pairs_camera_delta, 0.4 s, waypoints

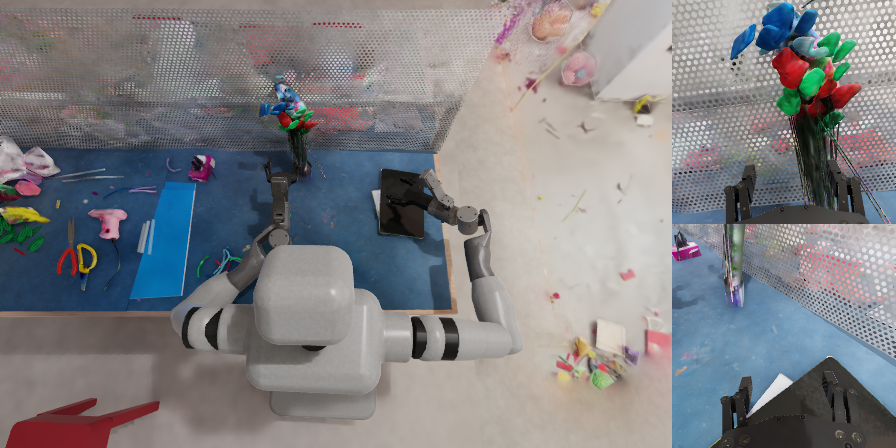R 197 -118 1178, -71 -44 55, 65 -71 27, 71. L -165 -193 1105, -1 -96 28, 100 1 7, 72. Camera 1192, 1 -35 -94

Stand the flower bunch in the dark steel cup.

R: grip=+1 | L: position x=-1 y=+2 z=-1 rotation rx=+0.0 ry=+0.2 rz=+0.4 grip=+1
